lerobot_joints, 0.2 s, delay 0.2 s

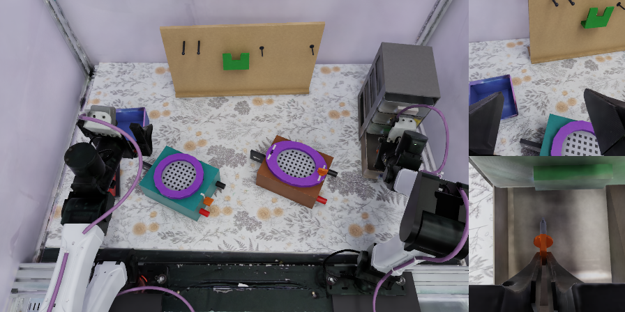R joints -20 88 32 19 -8 -6, 357 -408 51, 79 -13 -60, -16 -99 0, 6. L joints -1 40 33 3 10 -3, 306 276 285, 98 -17 -5, -17 -98 6, 88. Camera -173 12 972, 50 2 -87, 1 -100 -2
{"right_j1.pos": -19.7, "right_j2.pos": 88.3, "right_j3.pos": 32.0, "right_j4.pos": 18.7, "right_j5.pos": -8.0, "right_j6.pos": -6.3, "right_grip.pos": 6, "left_j1.pos": -0.8, "left_j2.pos": 39.6, "left_j3.pos": 33.3, "left_j4.pos": 3.3, "left_j5.pos": 9.6, "left_j6.pos": -3.2, "left_grip.pos": 100}

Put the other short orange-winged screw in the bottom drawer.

{"right_j1.pos": -19.4, "right_j2.pos": 89.0, "right_j3.pos": 30.6, "right_j4.pos": 23.1, "right_j5.pos": -8.5, "right_j6.pos": -6.0, "right_grip.pos": 18, "left_j1.pos": -0.8, "left_j2.pos": 39.6, "left_j3.pos": 33.3, "left_j4.pos": 3.3, "left_j5.pos": 9.6, "left_j6.pos": -3.2, "left_grip.pos": 100}
